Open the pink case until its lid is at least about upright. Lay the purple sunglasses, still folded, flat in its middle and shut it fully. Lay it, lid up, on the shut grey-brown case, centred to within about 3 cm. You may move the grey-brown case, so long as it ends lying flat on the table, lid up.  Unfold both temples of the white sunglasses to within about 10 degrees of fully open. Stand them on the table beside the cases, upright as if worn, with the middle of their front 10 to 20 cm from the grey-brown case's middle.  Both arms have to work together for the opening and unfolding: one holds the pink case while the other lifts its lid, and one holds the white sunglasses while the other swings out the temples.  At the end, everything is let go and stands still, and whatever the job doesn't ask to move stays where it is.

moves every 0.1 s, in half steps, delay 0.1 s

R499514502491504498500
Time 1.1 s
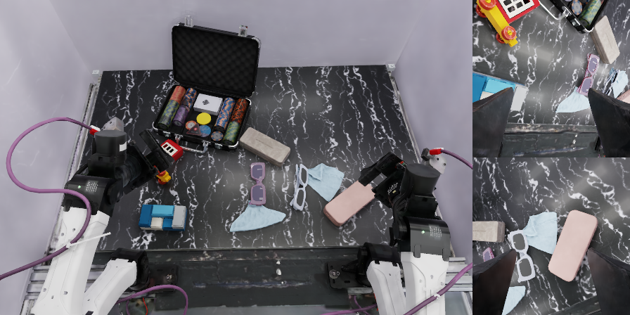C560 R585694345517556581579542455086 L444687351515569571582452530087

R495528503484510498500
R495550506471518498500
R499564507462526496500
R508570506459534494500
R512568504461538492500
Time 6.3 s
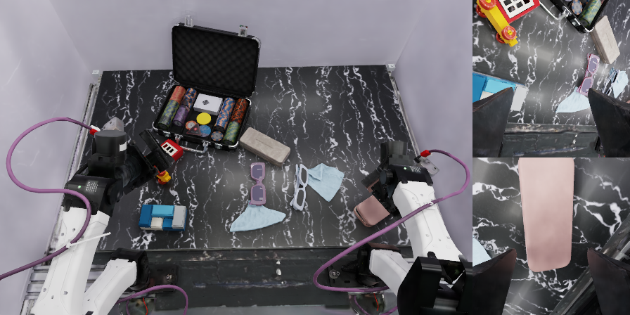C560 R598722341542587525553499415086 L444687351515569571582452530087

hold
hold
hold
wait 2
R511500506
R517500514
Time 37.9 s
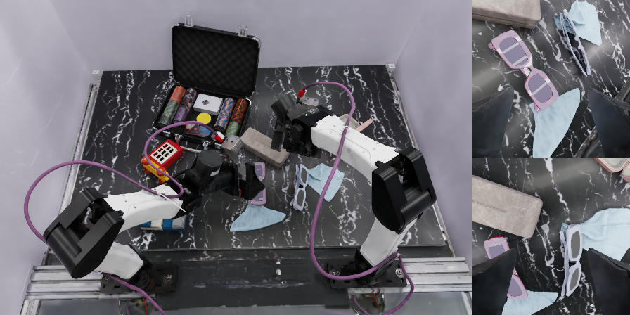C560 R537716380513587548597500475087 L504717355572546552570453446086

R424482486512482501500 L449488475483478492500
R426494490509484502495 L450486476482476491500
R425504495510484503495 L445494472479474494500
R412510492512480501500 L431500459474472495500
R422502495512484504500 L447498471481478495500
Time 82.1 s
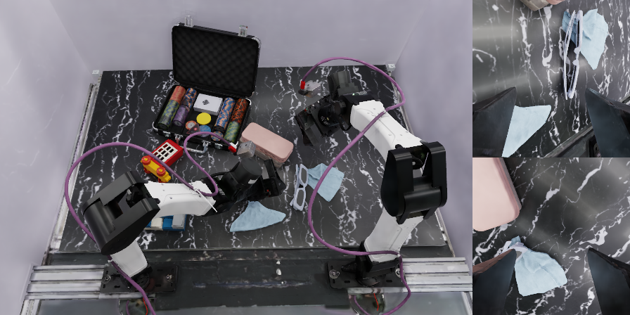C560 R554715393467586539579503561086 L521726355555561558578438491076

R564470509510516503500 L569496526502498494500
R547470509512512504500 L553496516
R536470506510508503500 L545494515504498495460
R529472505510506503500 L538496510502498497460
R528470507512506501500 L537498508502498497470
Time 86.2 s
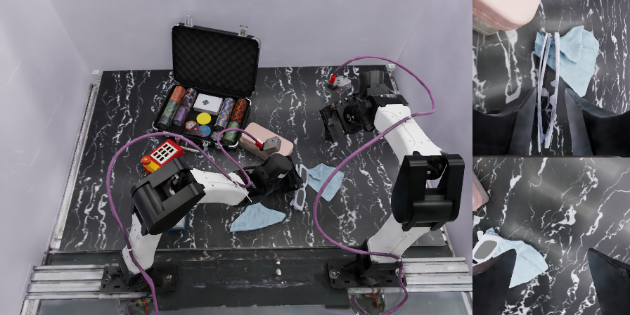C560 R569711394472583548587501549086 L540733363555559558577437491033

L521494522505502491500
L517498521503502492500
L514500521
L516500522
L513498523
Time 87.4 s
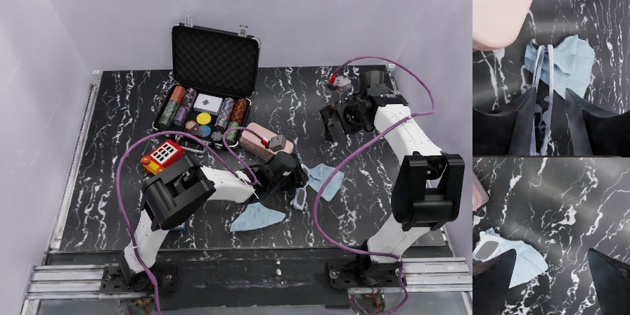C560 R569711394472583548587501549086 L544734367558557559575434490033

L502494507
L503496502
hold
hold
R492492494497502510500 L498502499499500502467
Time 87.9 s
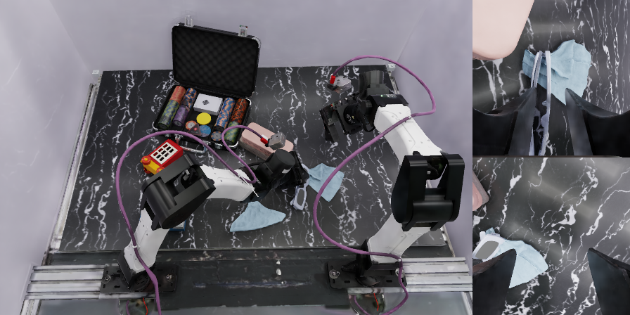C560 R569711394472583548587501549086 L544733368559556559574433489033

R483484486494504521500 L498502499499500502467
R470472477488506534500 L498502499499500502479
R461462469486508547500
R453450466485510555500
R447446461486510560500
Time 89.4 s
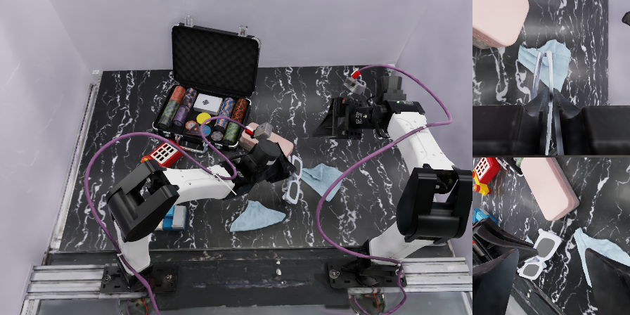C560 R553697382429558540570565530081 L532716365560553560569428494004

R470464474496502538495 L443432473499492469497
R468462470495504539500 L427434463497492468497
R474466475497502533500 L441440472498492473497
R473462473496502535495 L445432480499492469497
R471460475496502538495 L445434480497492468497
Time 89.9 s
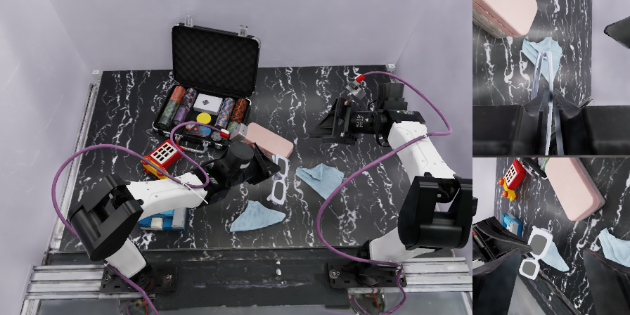C560 R549693379422548540560576525075 L522705362564544563559420497004

R468462470494502541500 L430438476494492465497
R475466473497502533500 L446448481495492471497
R474460475498502534495 L472436501496492466497
R471458472499500537495 L492434519494492465497
R468458470496500540500 L498432532492492461497
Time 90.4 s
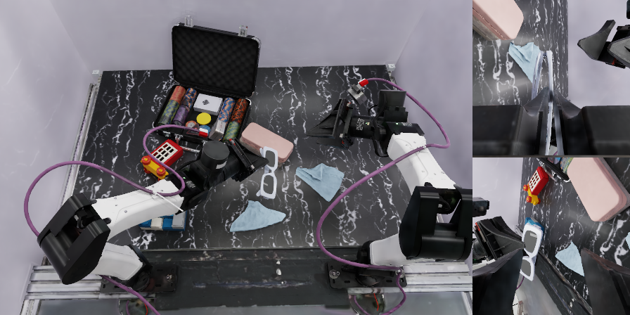C560 R545690376417537542548586519069 L513696361566536566548412500004

R466456469495500542495 L503414545495488458497
R466452469495500542495 L513398551497490455497
R465452467496500540500 L520392556499490453497
R469458471498496532500 L515418540497494462497
R468454470500498536495 L507428533497494465497
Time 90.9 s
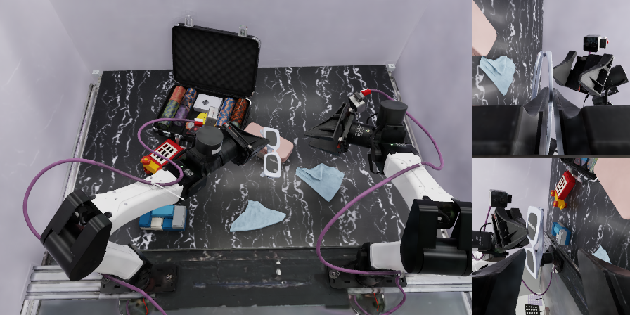C560 R541686373413522545530595511063 L514684370567526570530405506004

R468454470499498537495 L503434525497494468497
R469460465497500536500 L503436525499494469497
R470454467498500534495 L504446518500496474497
R474452472503502532495 L503460510500498480497
R477456472502504530500 L500470503501500486497
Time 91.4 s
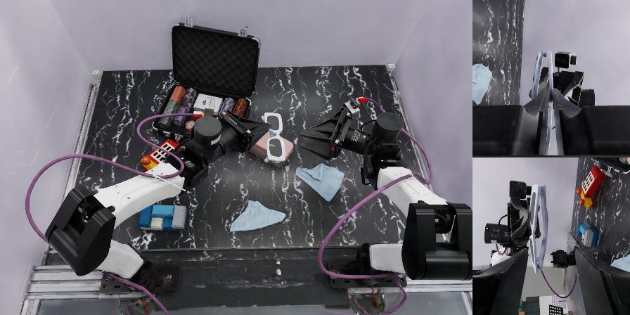C560 R536681369411507545511599505057 L514677375566519572518402509004

R480464477502504527500 L502474501501500488497
R486468482503506522500 L502476501503500490497
R488472483502506520480 L502476501503500490497
R489476481501506518480 L502478501503500490497
R488480480500504520485 L500482500502500494497
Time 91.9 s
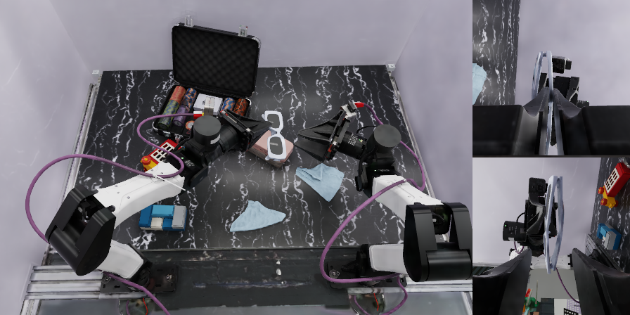C560 R533677367411497546498600504043 L514675375567517572515402510004

R489482481501504518500 L500488500
R494486485502504514500 L500496500
R497490490503504510500
R501498493501504506500
R499502492
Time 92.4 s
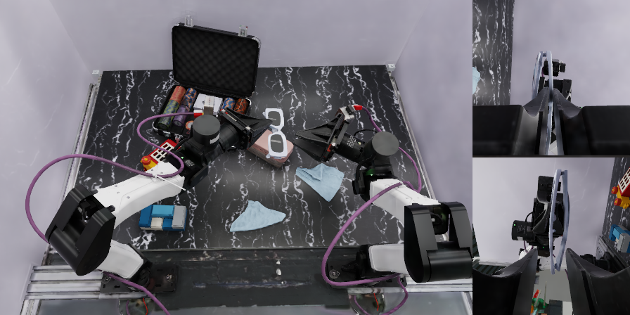C560 R532674366412490547491600503035 L515673376567515573512401509004

R499506492
R499506492
R499504492
R499498494
R501494496
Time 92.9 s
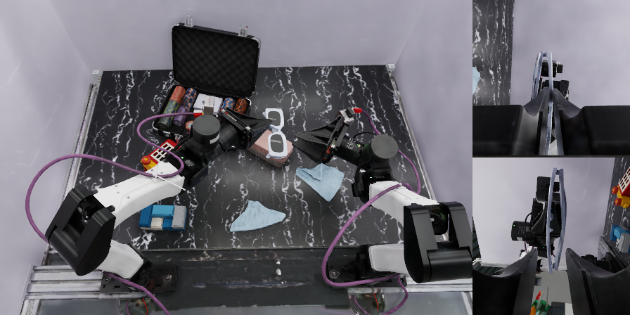C560 R532675365413490548490599502035 L515673376567515573512401509004

R500494497
R500496497
hold
hold
hold
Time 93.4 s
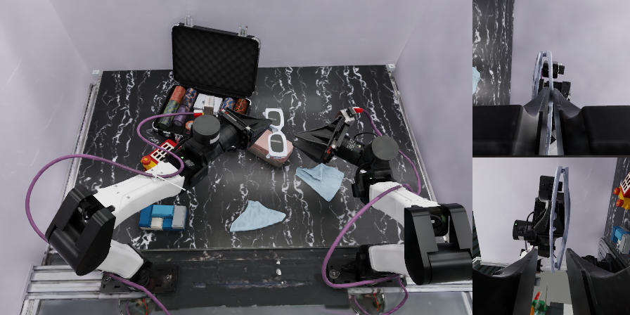C560 R532674365413489548489599504035 L515673376567515573512401509004

R492502491502500501500
R484502485500500503500
R482500484
R485494490
R487492500
R486496505
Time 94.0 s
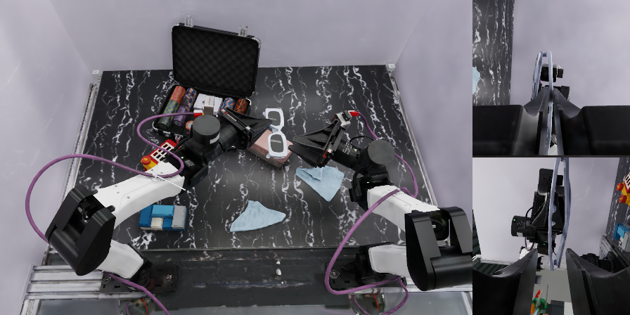C560 R528674362413487547488599504035 L515673376567515573512401509004

R483498505
R484498508
R485498509
R493498509
R497498510
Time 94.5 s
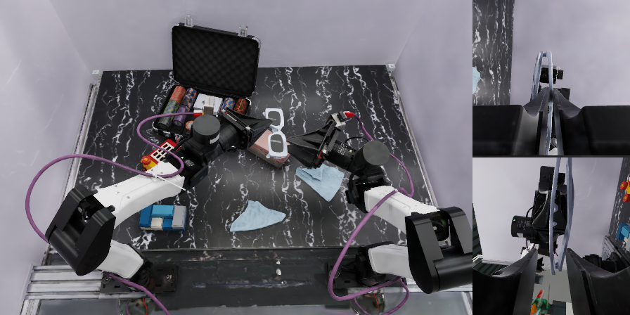C560 R526674361413487547487599503035 L515673376567515573512401509004

R500496510
R498496509
R499496507
R498494506
R499492504
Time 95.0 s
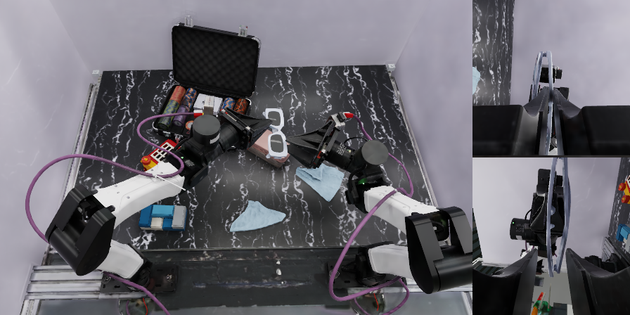C560 R525674362413488548488599502035 L515674376567515572512401509004

R499490504
R499490502
R499494502
hold
hold
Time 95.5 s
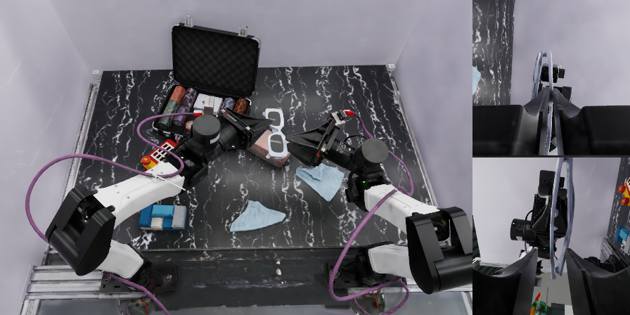C560 R525673362413488548488599504035 L515674376567515572512401509004

R496500499500498503485
R488502499500498503485
R490502500500500503489
R493502502
R499502504
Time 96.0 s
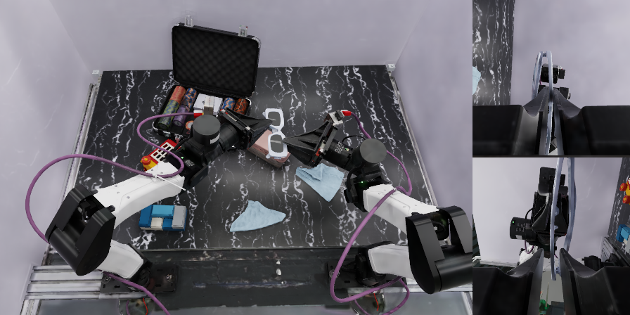C560 R524673362413488547488599504021 L515674376567515572512401509004

R502502504
R500504503500500500480
R502504501500500500480
R502504501500500500488
hold
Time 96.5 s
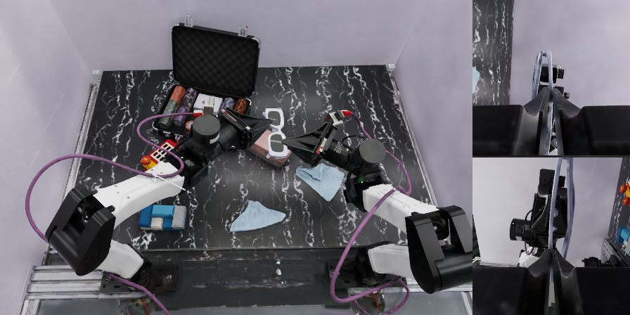C560 R524673362413487548488599504004 L515673376567515573512401509004

hold
hold
hold
hold
hold
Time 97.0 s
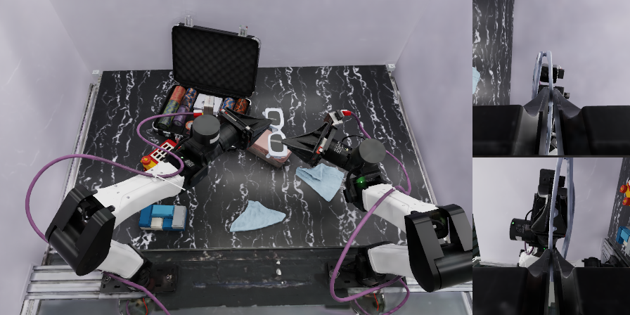C560 R524673362413487548488599504004 L515673376567515573512401509004

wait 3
L502498494500500500514
L506496489502500501507
L509496492502500501505
L509494495
L518496504
L525496510
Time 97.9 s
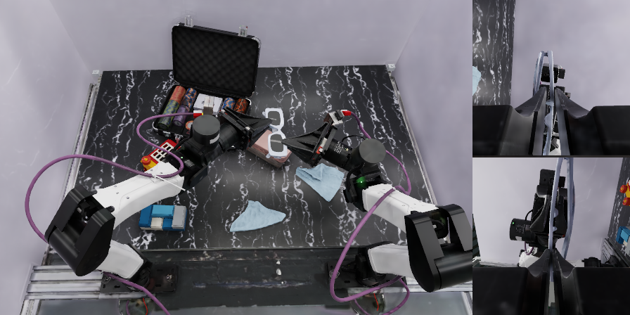C560 R524673362413487548488599504004 L514674376567516573513401509010

L532496515
L537500521
L530504516
L523502510
L516498505
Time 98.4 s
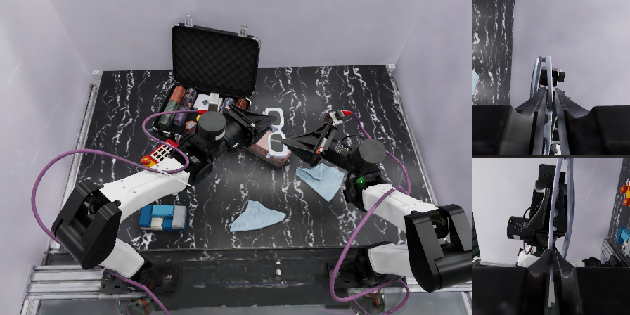C560 R524673362413487548488599505004 L518674378567516573513401509010

L515496504
L515496504
L513498503
L508498503
L503494502
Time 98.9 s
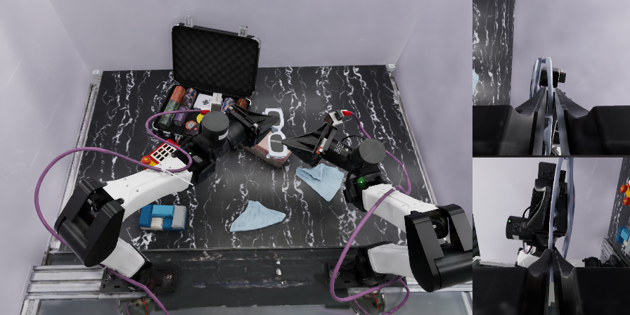C560 R524673362413487548488599504004 L519674378567516572514401510010

L500492503501500498540
L499492502501500498540
L500496500501500498540
L498506499499500502540
L498508499499500502535
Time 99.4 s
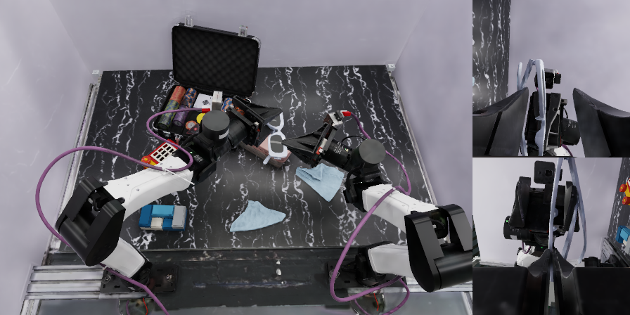C560 R524674362413487548488599504004 L520672378567513573512401507059

L497512498498500503521
L497512498
L497512498
L498512499
L498512499
L493520489497500498500
L490528480497500490500
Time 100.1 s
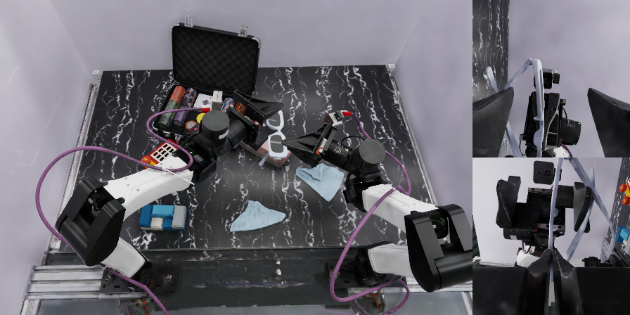C560 R524674362413487548488599504004 L520672378567513573512401507086

L487534472497500485500
L487524467500500477500
L490496484504500472500
L490478503506500469500
L493466535507500472500
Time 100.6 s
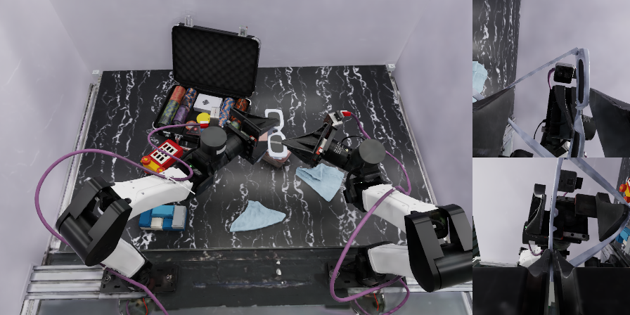C560 R524674362413487548488599504004 L518682374568513573508401510086

L496472558504500478500
L493484571501500486500
L496472573503502487500
L501456547507504485500
L504456524508506486500
